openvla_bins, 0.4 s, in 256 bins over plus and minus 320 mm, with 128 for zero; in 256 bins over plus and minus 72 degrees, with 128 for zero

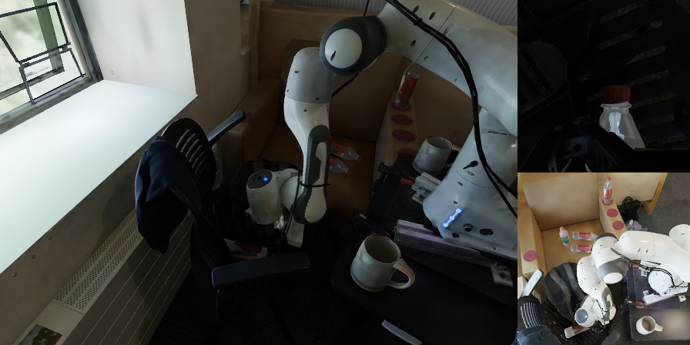R 62 291 972, 17 80 57, -22 60 -77, 72. Camera 588, 1 -76 -65

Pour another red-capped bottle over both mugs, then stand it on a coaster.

126 131 131 128 128 128 208
